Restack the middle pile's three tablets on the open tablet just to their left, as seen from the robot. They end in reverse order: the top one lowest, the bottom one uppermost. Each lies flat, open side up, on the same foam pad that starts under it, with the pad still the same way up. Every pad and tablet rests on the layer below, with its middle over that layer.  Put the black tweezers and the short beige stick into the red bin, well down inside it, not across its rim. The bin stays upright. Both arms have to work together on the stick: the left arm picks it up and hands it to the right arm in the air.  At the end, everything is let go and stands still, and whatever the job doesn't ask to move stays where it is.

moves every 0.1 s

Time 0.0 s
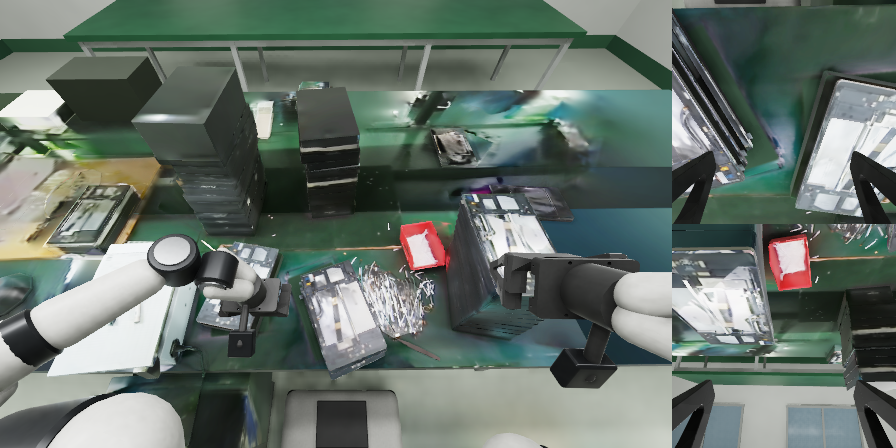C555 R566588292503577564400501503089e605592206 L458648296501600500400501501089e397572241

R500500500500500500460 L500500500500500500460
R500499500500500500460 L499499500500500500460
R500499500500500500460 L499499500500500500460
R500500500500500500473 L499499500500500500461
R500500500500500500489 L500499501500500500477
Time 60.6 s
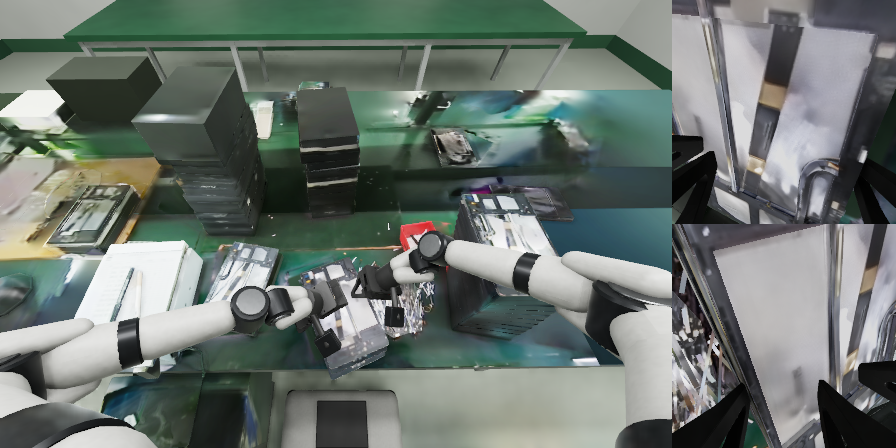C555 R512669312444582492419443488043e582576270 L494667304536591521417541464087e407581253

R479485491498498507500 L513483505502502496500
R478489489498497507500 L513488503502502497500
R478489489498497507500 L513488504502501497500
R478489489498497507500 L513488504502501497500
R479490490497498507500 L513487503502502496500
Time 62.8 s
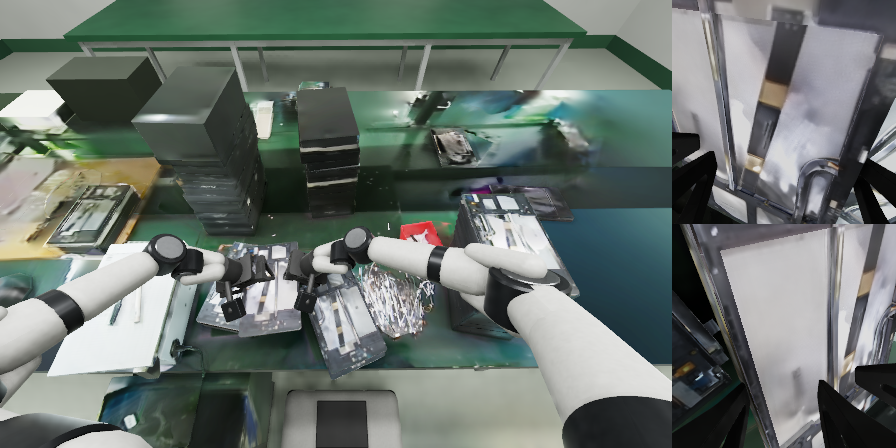C555 R466667323442582504419442505043e559587280 L446666321539591514410541483087e404574251

R446485499499502506500 L488494513500506495500
R445485500499503506500 L487494514501506494500
R446485500499503506500 L489494514501506494500
R449484499500502506500 L491495512500506494500
R450485499500502506500 L494496512500506494500
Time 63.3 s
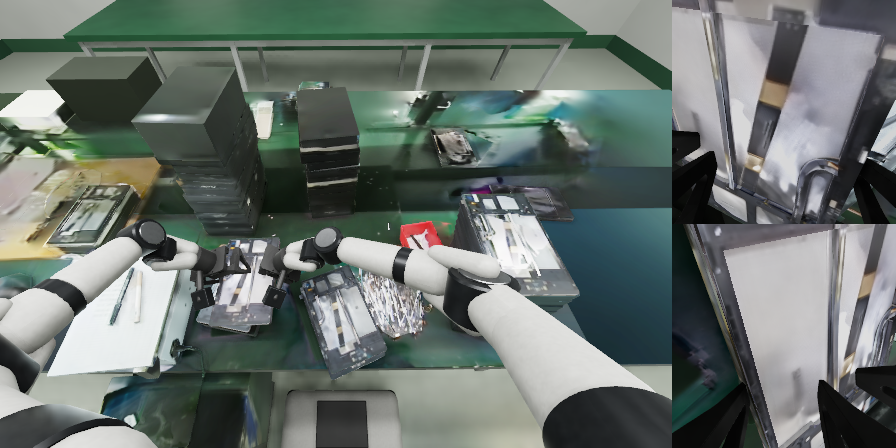C555 R450667327442581508419442511043e547591282 L430666326540591510409541490087e406578255

R457489498500501505500 L501500510500504494500
R464493496500500505500 L507505508500503494500
R473500494500499506500 L516511505500503494500
R477504493500499506500 L521515504501503494500e506525504
R479499493499498507500 L522510504501502493500e504522501
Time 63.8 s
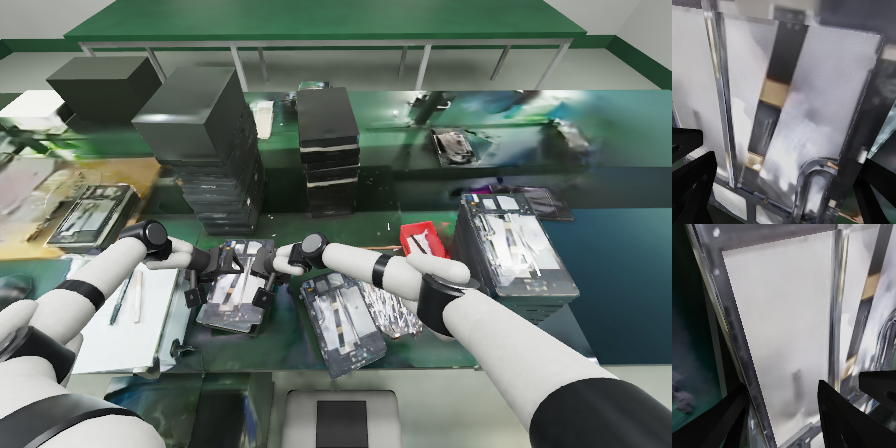C555 R445674328444582510419443513043e539595281 L425672329540591510409541492087e408585258

R479491492499498507500 L522505502500502493500
R484489495500499505500 L512500499499501496500
R490493498500500504500 L504499499499501498500
R498497499500500502500 L495499498500500499500
R505501501500500501500 L486501496499500501500e497507495
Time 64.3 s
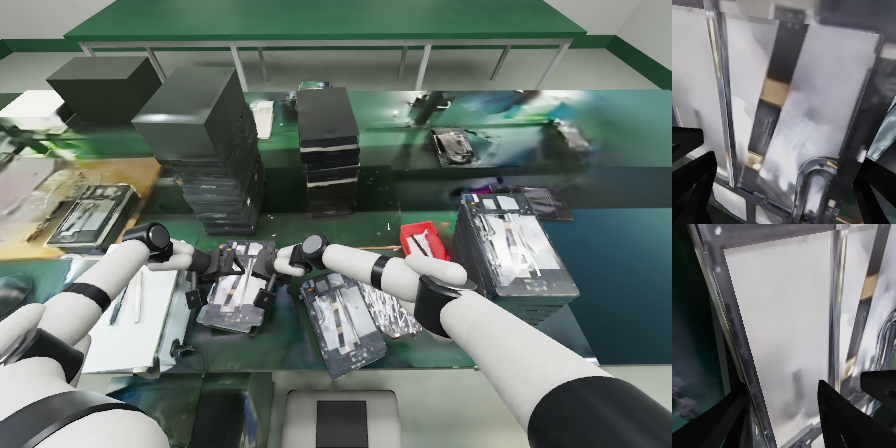C555 R445675328444582509419443513042e539595281 L424673328541591509409542493087e408587258

R507499502 L487500496e497508495
R506496501 L492500497
R505493500 L498496498
R502489501 L496492499
R502485502 L496486500
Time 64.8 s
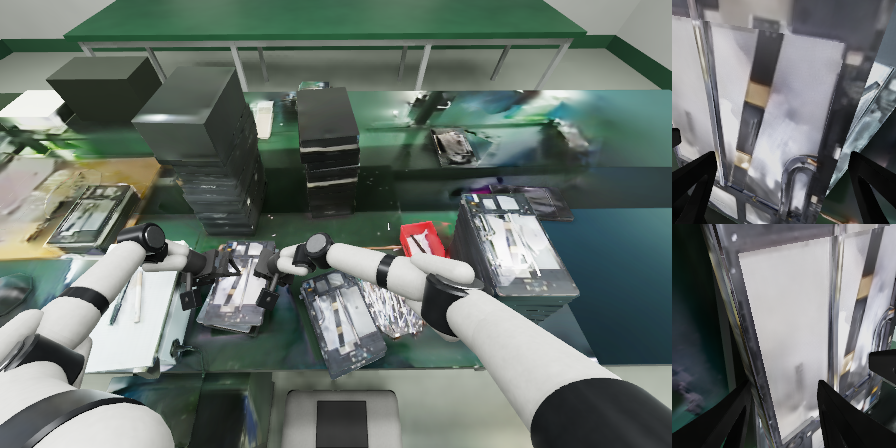C555 R446673328442581508420442513042e541594282 L422672327541591508409541492087e408589257

R504483502 L494482500
R504477503 L494473502
R503471503 L495468501
R502479503 L496478501e494490494
R502491503 L495491501e496498496
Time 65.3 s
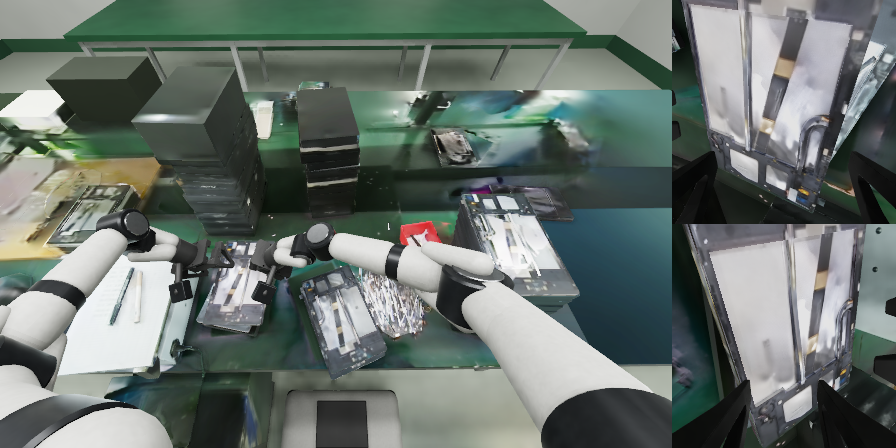C555 R446663328442581509420441512042e545590283 L421661328541591510409542493087e405583255

R503499503 L497500498
R502500502 L498502496
L498500498
L498499499
hold
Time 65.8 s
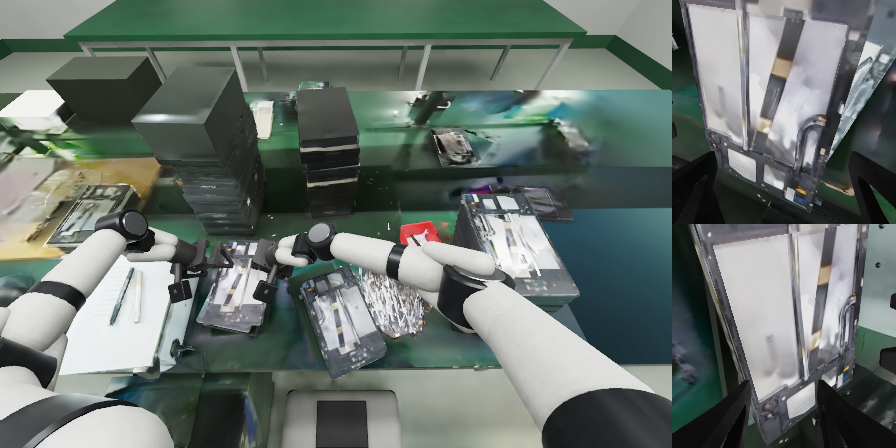C555 R447663328442581509420442513042e546589283 L421662328540591509409541492087e405584255

hold
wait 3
R507502500501499500500e505498500
R526508501504497499500e516493499
R554514501506493499500e530485497
R581517500506491498500e543476494
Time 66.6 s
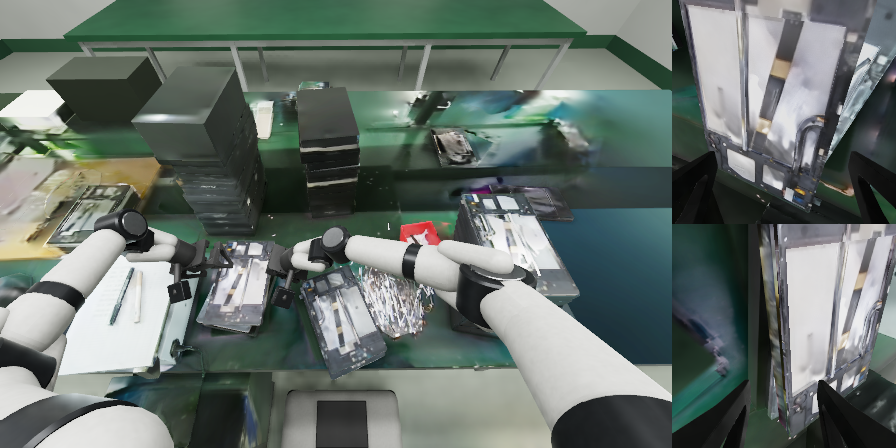C555 R460667326442581509419442505042e553586281 L420662328540591509409541492087e405584255

R601515496505491497500e550469490
R609507488502492498500e552464484
R607498480498493500500e548462480
R596491477496496501500e541465478
R574488478496498501500e531471479
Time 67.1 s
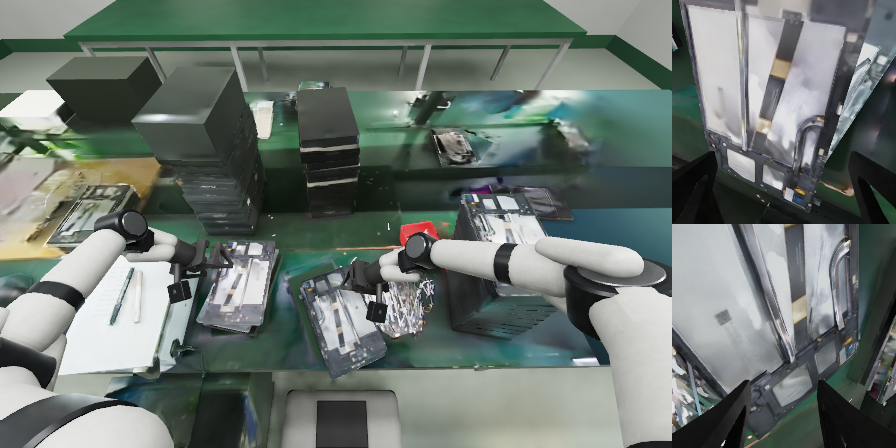C555 R509670316443582501418443497042e575571274 L420662328540591509409541492087e405584255

R544489485497499501500e519481486
R515492494e507492494
R499495499
R497497499
R498498500
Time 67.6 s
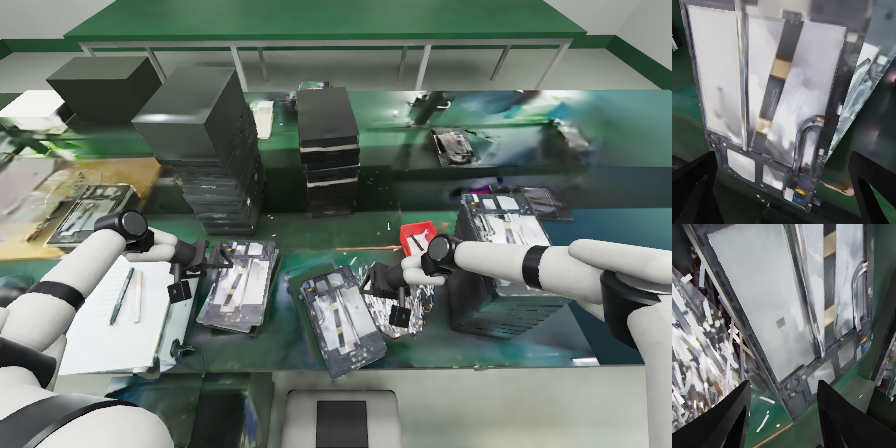C555 R517668313443582499418443498042e580567270 L420662328540591509409541492087e405584255

R498498500
R497498500
R498498501
R498499501
hold
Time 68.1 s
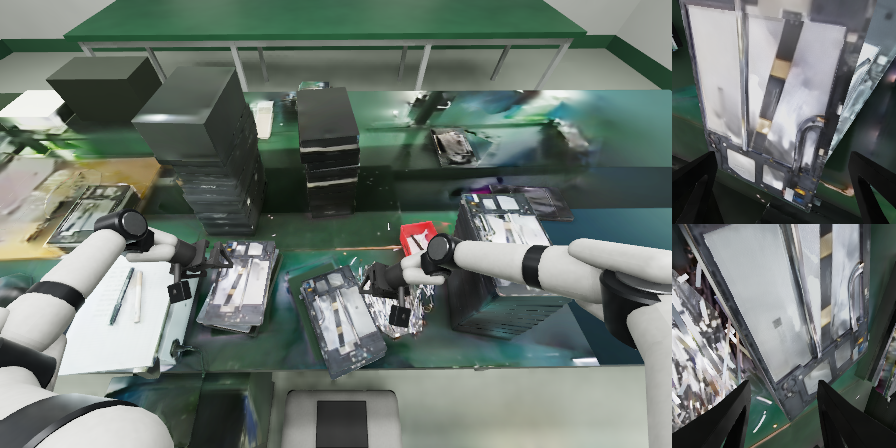C555 R517668313442581498419442497042e579567270 L420662328540591509409541492087e405584255

hold
hold
hold
L503501501501500500500e499499499
L510502504503501501500e499499498
L521503508506503501500e499498498
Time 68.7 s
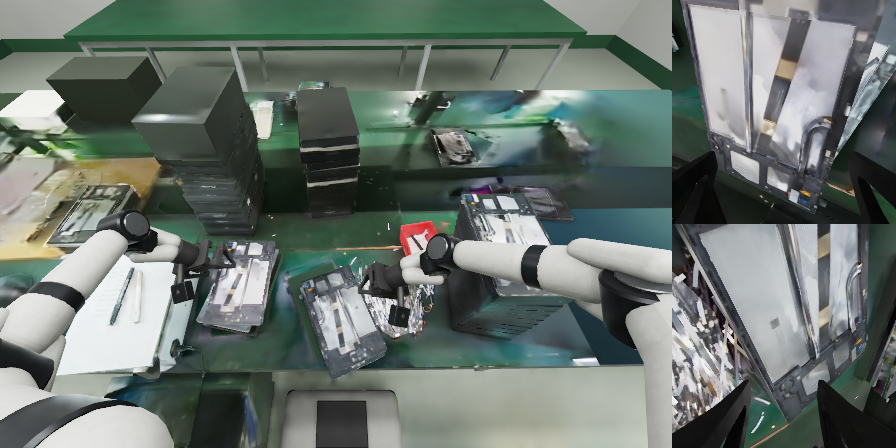C555 R516667313442581498419442497042e579567270 L423662328540591511409541494087e405583254

L533502512509504500500e499497498
L543503511510504500500e499496497
L551500510510503499500e499495496
L558498505510501498500e498495496
L562497498508498497500e498494494
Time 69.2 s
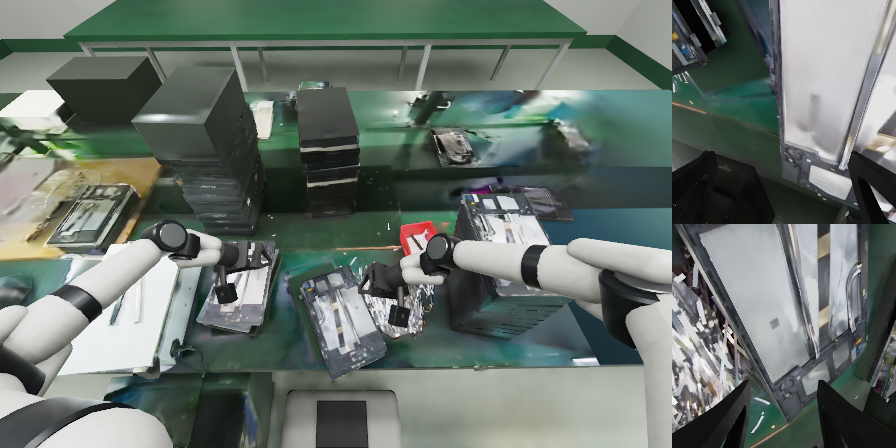C555 R516667313442581498419442497042e579567270 L449663331543587523410543505087e404582253

L564496489505496495500e498494494
L561494482502493494500e498493494
L557493475499491495500e498493493
L550493469495489496500e498493493
L543494465492489496500e498494493
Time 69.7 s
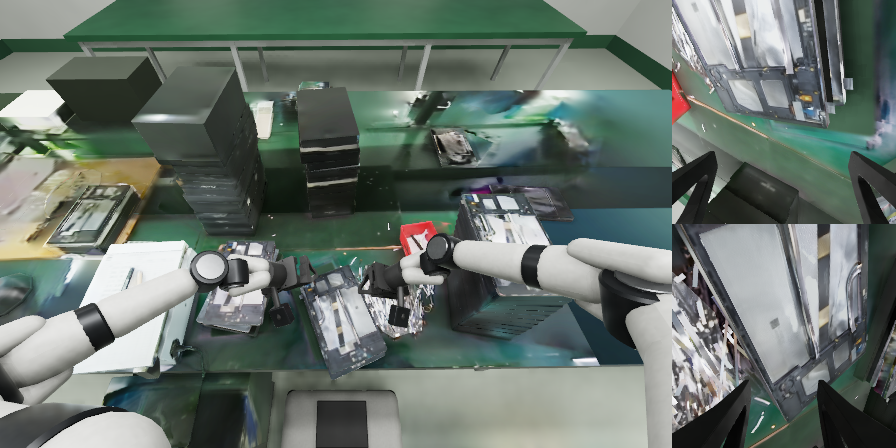C555 R516667313442581498419442497042e579567270 L479661318547584527414551490087e403579250

L535494463491489497500e498494494
L528495465490489498500e498494494
L521495469490491499500e499495495
L513496477492493500500e499496497
L506497487496496500500e499497498
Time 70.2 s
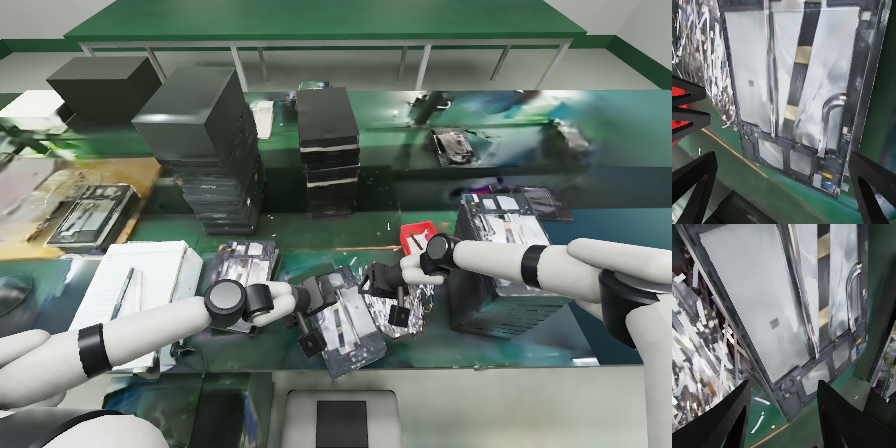C555 R516667313442581498419442497042e579567270 L491659302546587520419550470087e402577247

L501499496e500499499
hold
hold
hold
hold
hold
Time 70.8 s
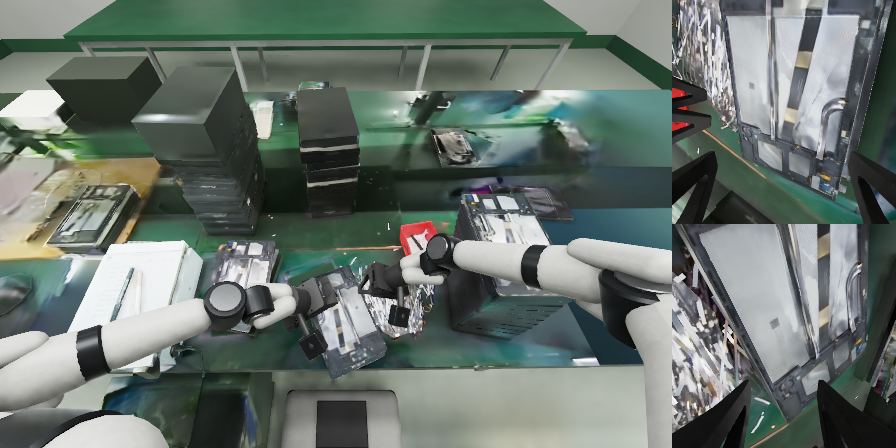C555 R516667313442581498419442497042e579567270 L491659302545587520419550469087e402577247

hold
R500507497500499500500 L501512497499499500500
R499514494500497500500 L501524495
R500513495 L502520495
R500513496 L505517496500499499500
R501513498500500500500e504514499 L505515499
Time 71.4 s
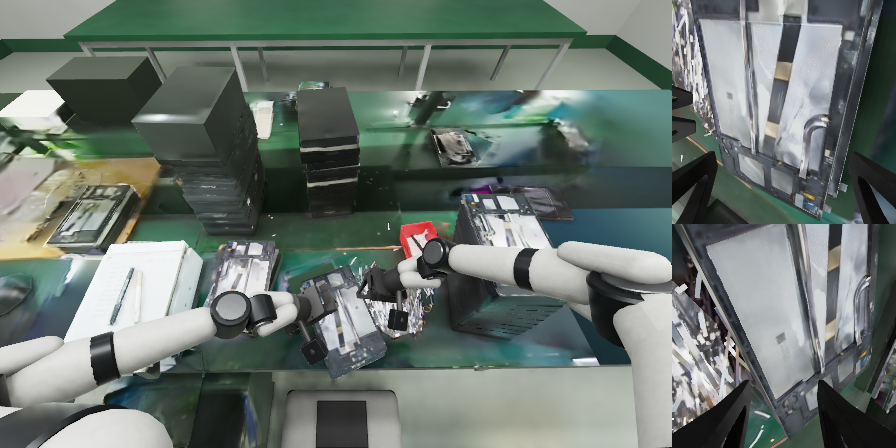C555 R515671312441581496419441494042e578570271 L490667300544588521419548466087e403581247

R501514498e504516499 L505518497500499499500
R502511497 L503512497
R506511497 L504508501
R504510499 L505508502
R504510500 L504509502
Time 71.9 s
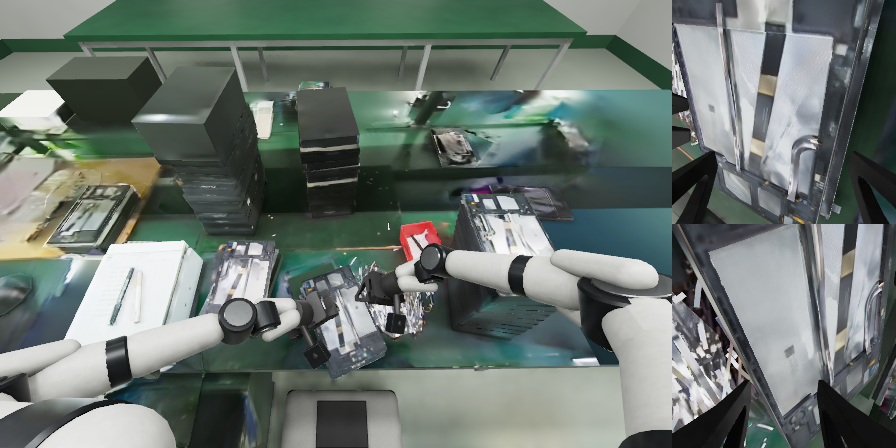C555 R515675311441581496420441494042e579574271 L491673299543588520419548465087e404585248

R503508500e504510498 L505507501
R501506500e505510497 L504506502
R503507499 L504505502
R505509495 L504505502
R504507497 L504504502
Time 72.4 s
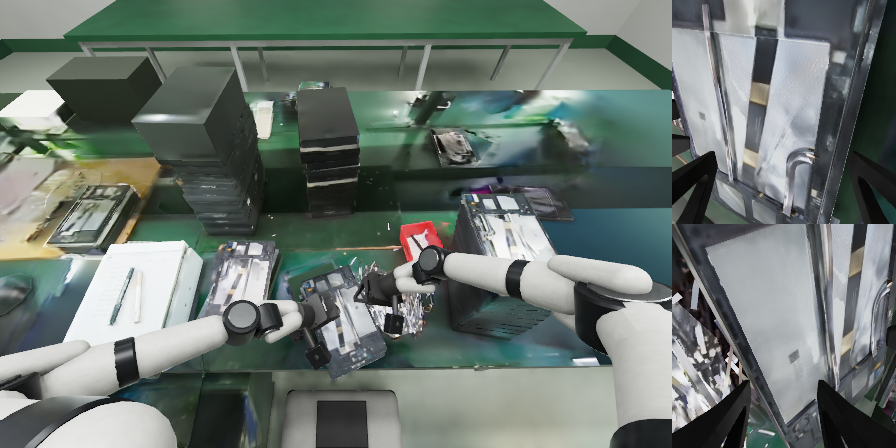C555 R514677311440580496420440494042e580577271 L491676299543588520419548465087e405587248

R503506499 L504504502
R503505499 L503502502
R504504500 L503501502
R504503501 L502500503
R504503501 L503500502
R504503501 L503500502
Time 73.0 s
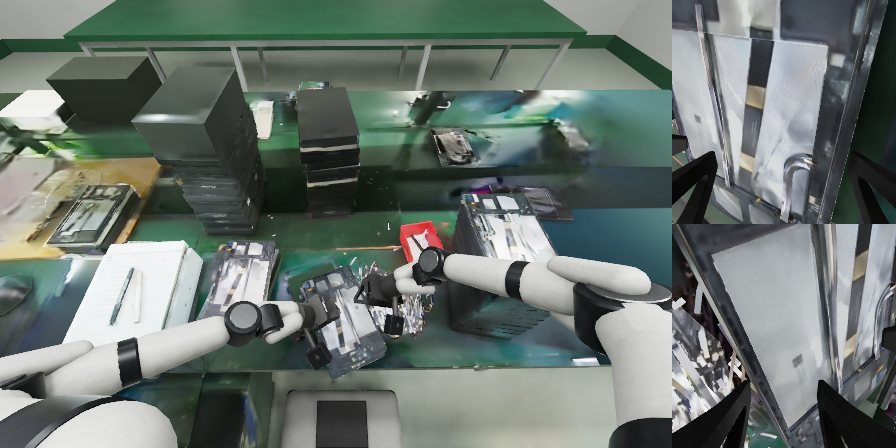C555 R514678311441580496420441494042e580578271 L491677299544588520419548465087e405588249

R503503500 L503499502
R502502500 L502500501
hold
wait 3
R499502500 L501501501
R498505499 L502503502
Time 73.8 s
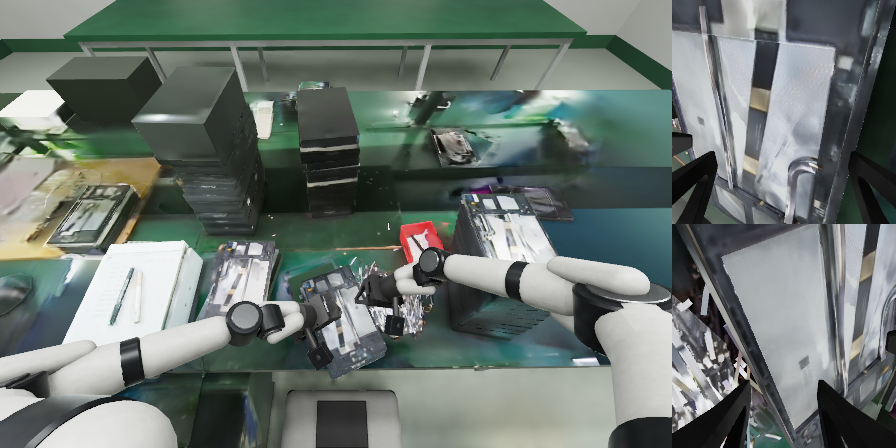C555 R515679311442581496419441494042e580578271 L492677299544587520420549466087e405589249

R494504498500499500500 L505502503
R489501496 L507499504500500499500
R484497494499498503500 L510494505501501498500
R482496492498499504500 L511492506502501497500
R479495490498498505500e502508499 L513490507502501497500
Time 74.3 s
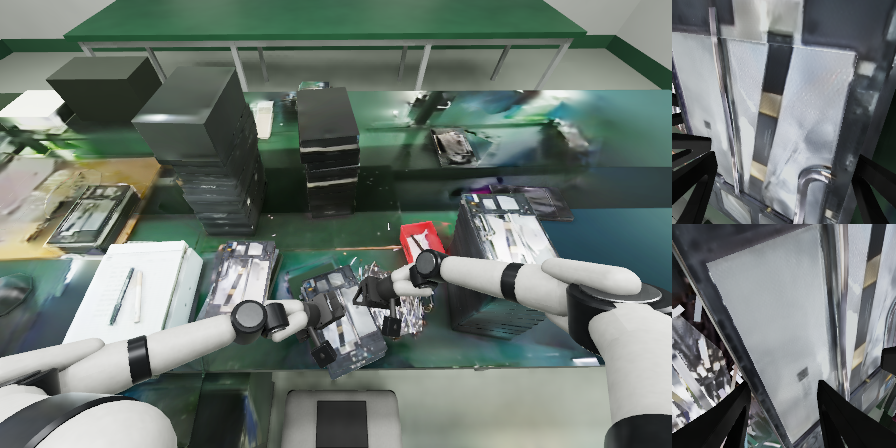C555 R513680310442581496419442494042e579579271 L495677300545587520420550466087e406590250

R476494488498498506500e501509499 L515488508502501497500
R478493489498498506500 L515488506502501497500
R478491489497498505500 L514487506502501496500
R479486489497497505500 L514481506502501496500
R478481490498497506500 L514477506502501496500
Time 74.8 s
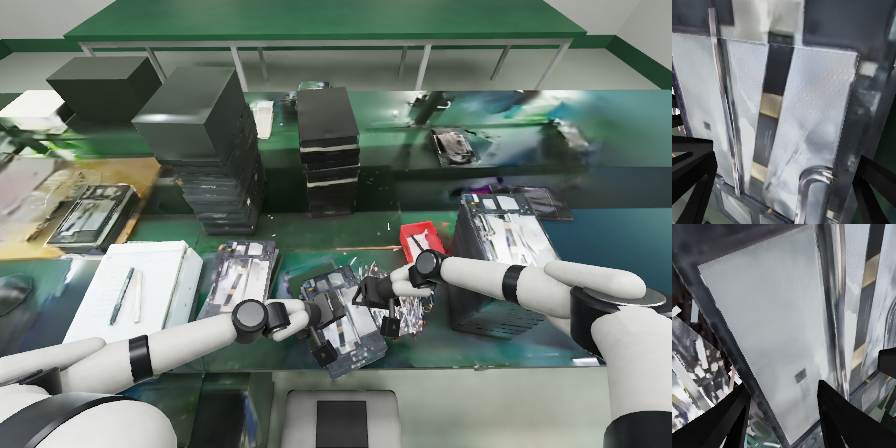C555 R513680310443582497418443495042e580579270 L495677300545587520420549466087e406590250

R478475490498497506500 L513471506502501496500
R478473489498497506500 L512469506503501496500
R477479488497497506500 L512475506503501496500
R478486487497497506500 L512483505502501496500
R478490486497496506500 L512487504501501496500
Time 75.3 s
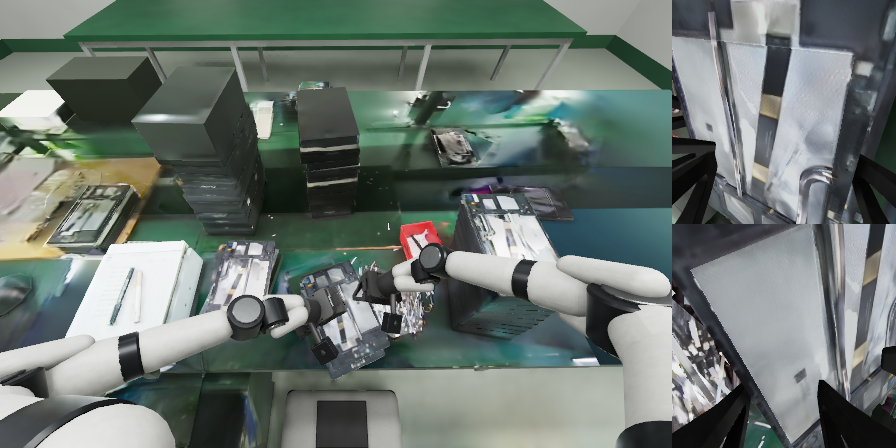C555 R513675311443582498418443495042e582576269 L495671301545587520420550466087e405587250

R478490486497496506500 L512487504502501496500
R477490486497496506500 L511487505502500497500
R477490486497496506500e500505500 L512487505502501497500
R477490486497496506500e500505500 L512487505502501496500
R478491486497497507500 L512488505502501496500
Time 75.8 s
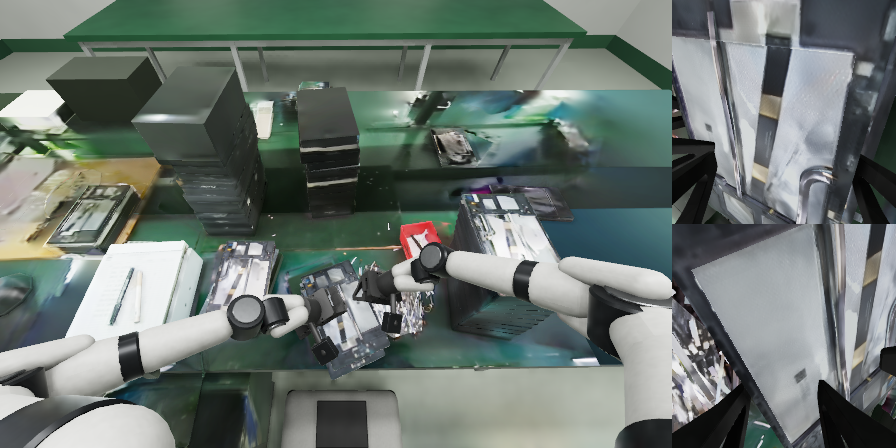C555 R513674311443582498418443494042e582576269 L495671301545587520420549466087e405587250

R478492486497497507500 L512488505502501496500
R477491486497497507500 L512488505502501496500
R477490487497497507500 L512488505502501496500
R477490488497497507500 L512487505502501496500
R477490488497497507500 L512488505502501496500
R475476488497497507500 L510473505502501496500
R472462489497497507500 L508459506502501496500
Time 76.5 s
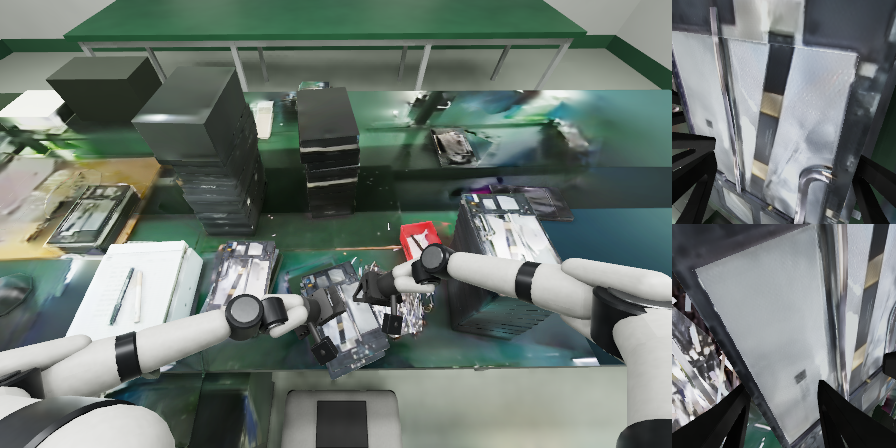C555 R513672310443582497418443496043e583576269 L495669300545587520420549465087e405585249

R463458493498497506500 L497456512503503496500
R454463496498498506500 L489463515503504496500
R445475495498499507500 L480477515502504497500
R440483496498499507500 L476486516502504497500
R441486496498499507500 L476490515502503496500
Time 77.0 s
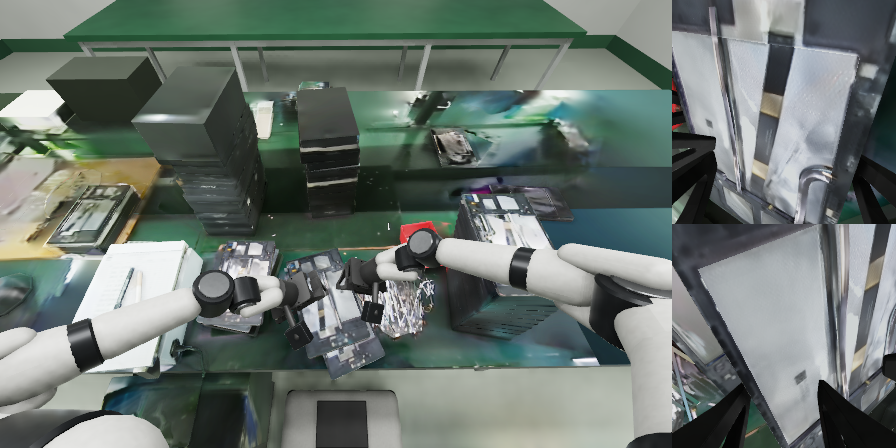C555 R501663315443582500418443499043e580572271 L482660306546587519418549470088e402575247

R441487496498499507500 L477490514502503496500
R442488497498499507500 L479489514501504495500
R443487497498499506500 L481489515501504495500
R442487497498500506500 L481489515501504495500
R442487497498500506500 L480490514502505496500
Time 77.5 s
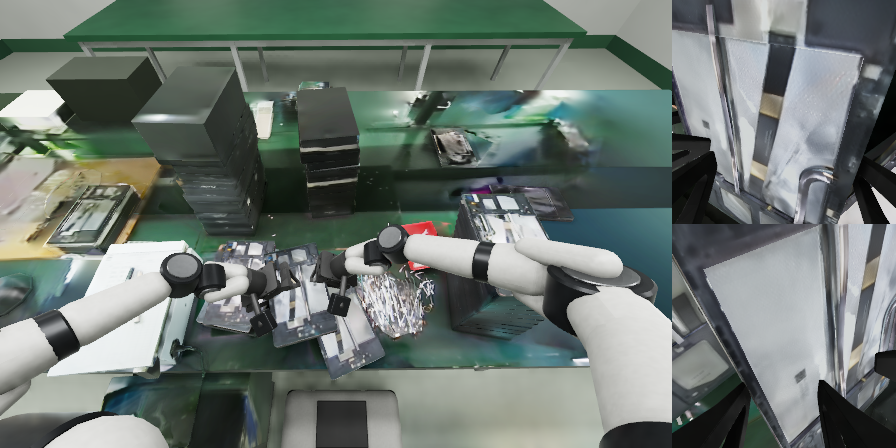C555 R484663320443582504418443503043e571577276 L465661312547587516417550474088e401572246

R443486496498500507500 L481490514502505496500
R443486496498499507500 L482490514501505495500
R442486497498500506500 L482491515501505495500
R444487497499500506500 L485492515502504495500
R445487496499500506500 L485493513501505495500
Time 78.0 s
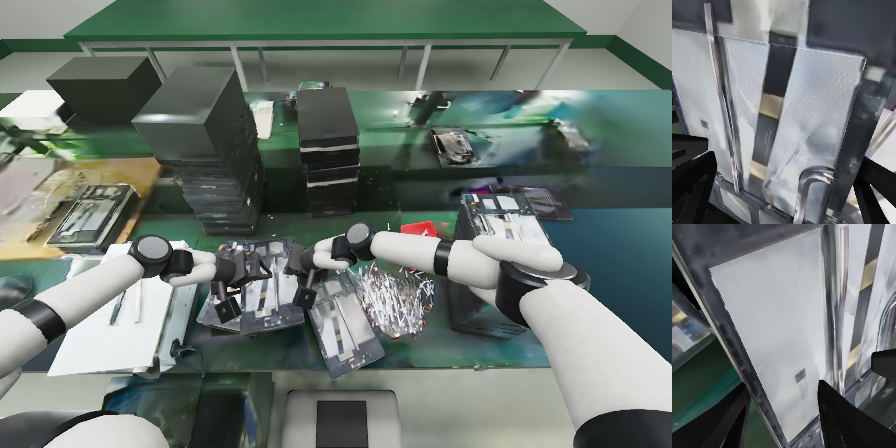C555 R467662325442581507419442508043e560582281 L447660318547587514415549479088e401573247

R445487496498500506500 L485493514501505495500
R445485496498500505500 L486493514501505495500
R445485497499500505500 L487493514501505494500
R444485497499500506500 L486495515501505494500
R455486494499499506500 L497495511501503494500
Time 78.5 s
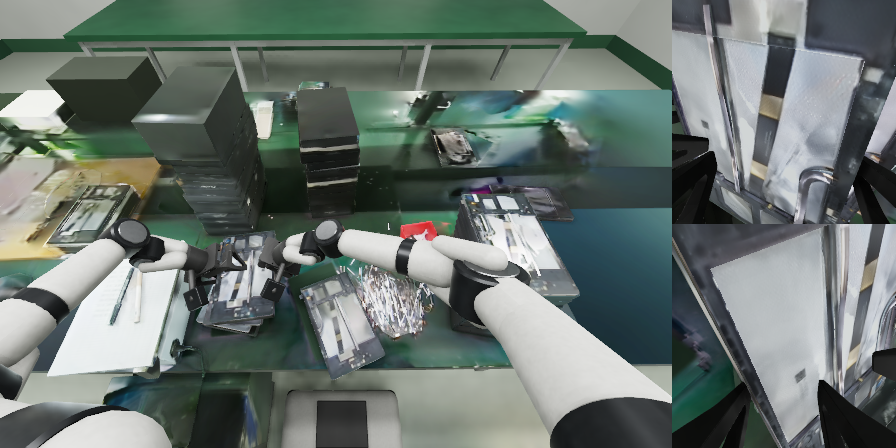C555 R450662329442581509420442513043e548586283 L430660324548587512414549484088e403578252

R462488492499498505500 L505497508500503495500
R464491493499498505500 L507498508500504494500
R467497492500498506500 L509505509501503494500
R472503488500496506500 L514512505501502494500
R477500487499497506500 L520509503501502494500
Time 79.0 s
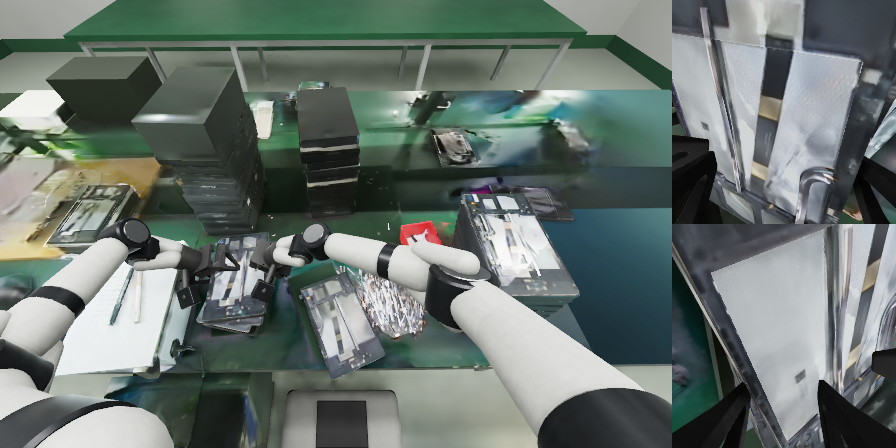C555 R446667331444582511419443514043e541590283 L425665325548587509414549486088e405584254

R478493487499497506500 L520502504501502494500
R483490490499497505500 L510498503501501496500
R489494494500498504500 L502498501501500498500e499509497
R497497497500498502500 L494499500500500499500e498508496
R504501500500499501500 L487502494499500502500
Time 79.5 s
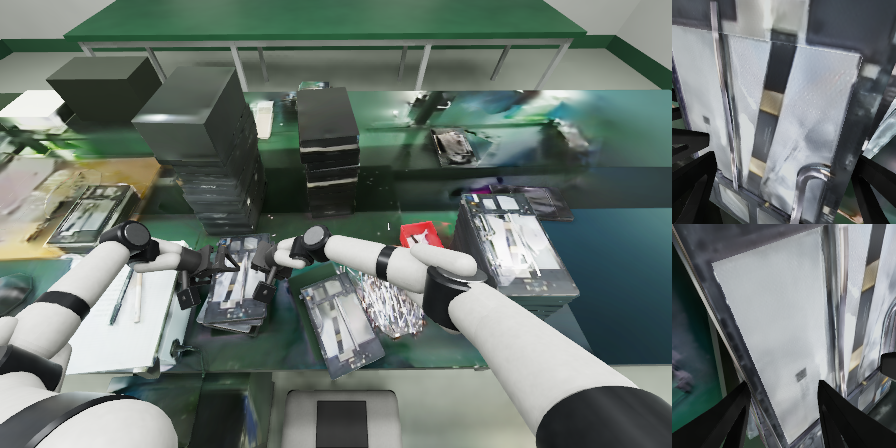C555 R446668330443582510419442514042e541590283 L424666326549587510414550486087e405587254

R506499501 L490501495
R505496500 L493498498
R505493500 L495494499
R501488499 L496492499
R499483499 L495486499
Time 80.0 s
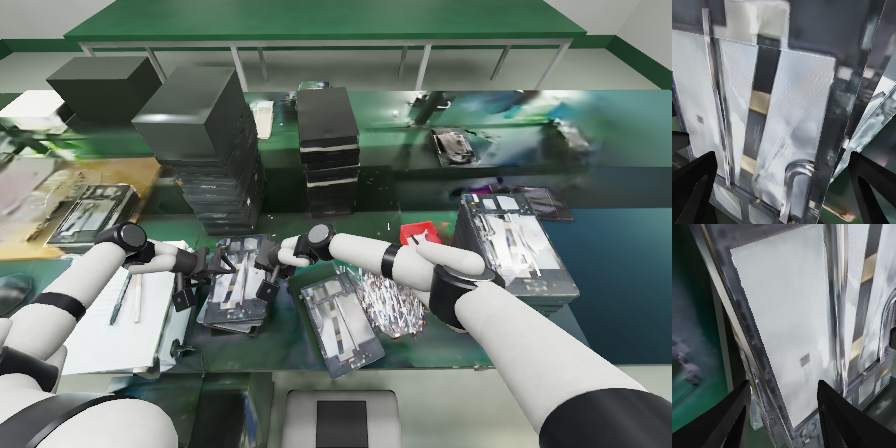C555 R448666330443581510420442514042e543589283 L422665325548587510414549485087e404586253

R501482499 L495481500e496494496
R502474499 L496472500e494488495
R502467500 L497466500
R500476501 L497479498
R500489502 L496490500
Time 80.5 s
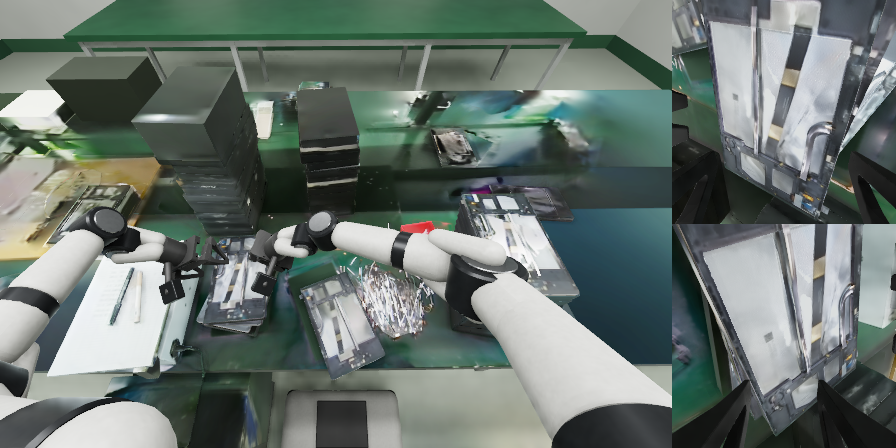C555 R448656330442581509420441513042e547584284 L421654325548587511414549486087e402581251

R501498501 L498498499
L499500498
L499500498
L499500498
L499499498
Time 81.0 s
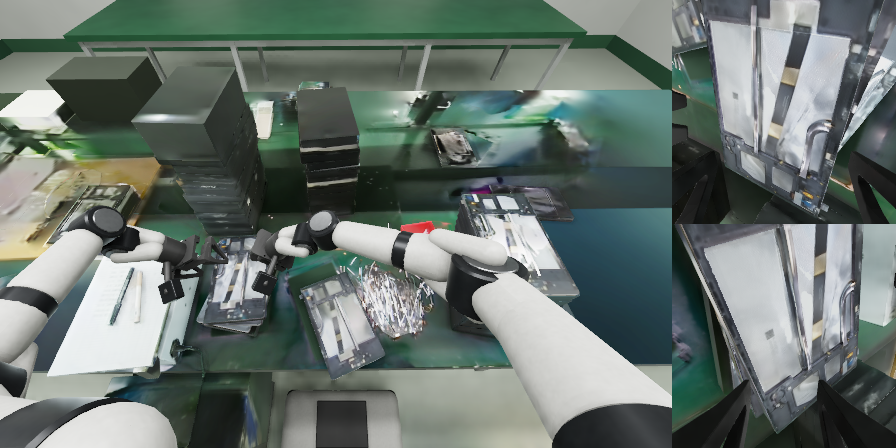C555 R448656331442581510420441513042e547583284 L421654325548587510414549486087e402580251

hold
R499499499
R499499499
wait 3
R504502500e503499500
R517510501503498500500e509498499
R536519502505496499500e518495497
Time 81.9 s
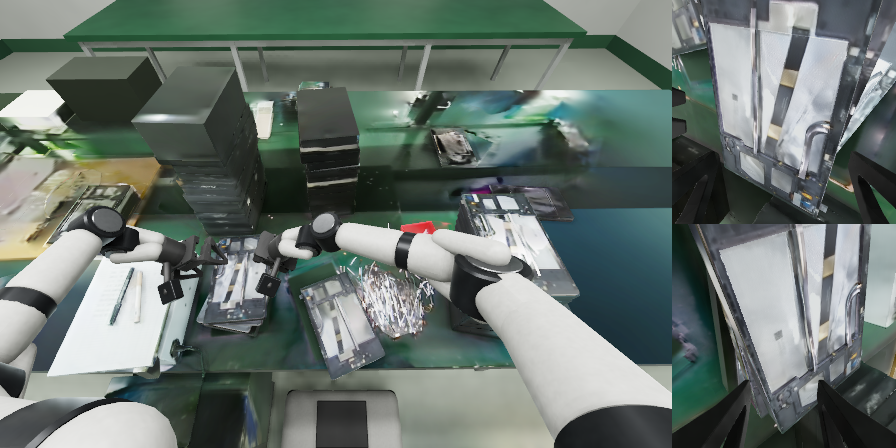C555 R452658330442581510420441511042e550583283 L421654325548587510414549486087e402580251

R557528501506494499500e527493495
R572530498506492499500e533490493
R583530491504491499500e536488490
R588526484501491499500e537486488
R588521477498492499500e536485486
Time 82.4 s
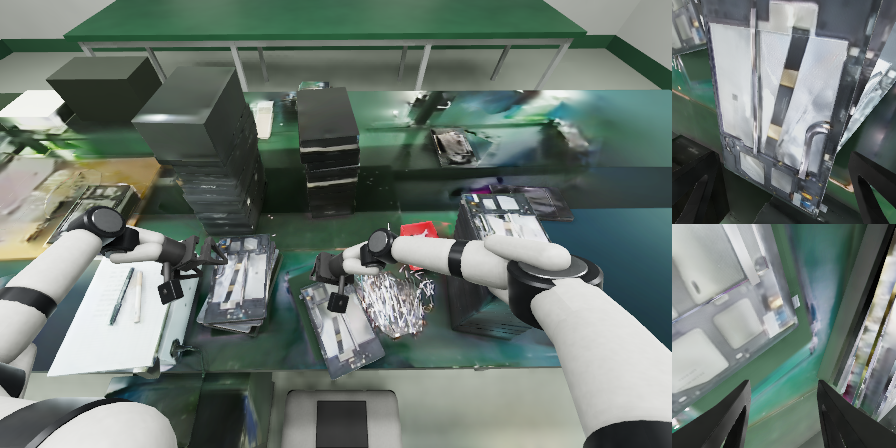C555 R489673324442581505418442495042e565578279 L421654325548587510414549486087e402580251

R584515473496493500500e532485485
R572508472495495501500e527486485
R556503477495496500500e521488488
R533499485497498500500e512492492
R512498495e505496497
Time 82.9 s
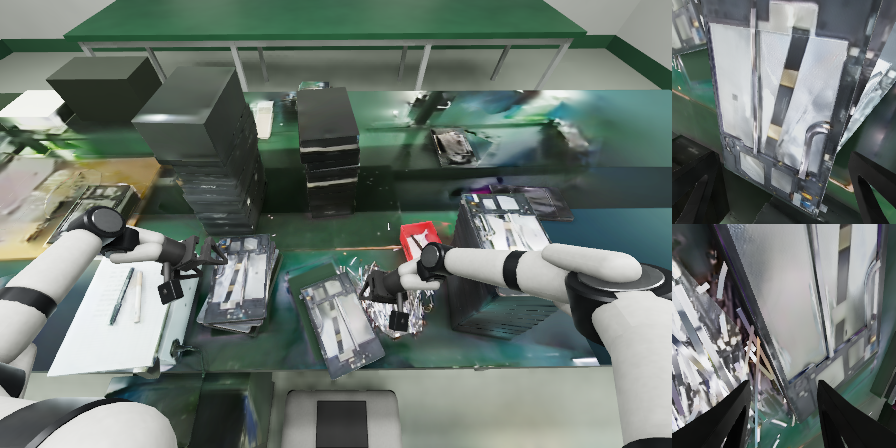C555 R518677312443582496418443494042e576573273 L421654325548587510414549486087e402580251

R499498498
R497498500
R497498500
R498499500
R498499501
R498499501
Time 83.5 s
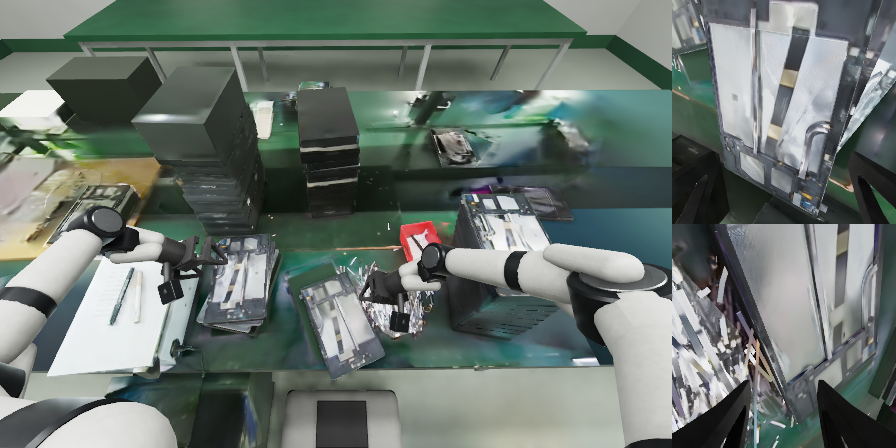C555 R518676312442582496419442494042e576572273 L421654325548587510414549486087e402580251

hold
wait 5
L503501501e501501501
L510502505502502501500e501500501
L522503509505503501500e501498500
L533503513508504502500e500496499
